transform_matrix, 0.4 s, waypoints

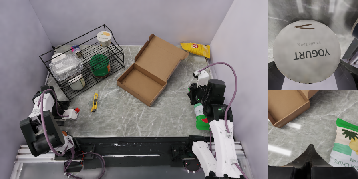R 236 -282 220, 80 22 -57, 27 -96 1, 0. L 186 436 49, -1 6 -100, -100 6 2, 85. Camera -181 21 963, 51 -3 -86, -2 -100 2
right matrix: 0.543 0.269 0.795 0.236 0.158 -0.963 0.219 -0.282 0.825 0.007 -0.565 0.220; gripper: 0.000
left matrix: -0.057 -0.998 -0.012 0.186 -0.996 0.056 0.065 0.436 -0.064 0.016 -0.998 0.049; gripper: 0.085

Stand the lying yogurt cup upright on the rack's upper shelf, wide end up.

right matrix: 0.542 0.269 0.796 0.236 0.157 -0.963 0.219 -0.282 0.826 0.006 -0.564 0.221
left matrix: -0.040 -0.999 -0.001 0.193 -0.997 0.040 0.072 0.441 -0.072 0.004 -0.997 0.043; gripper: 0.069
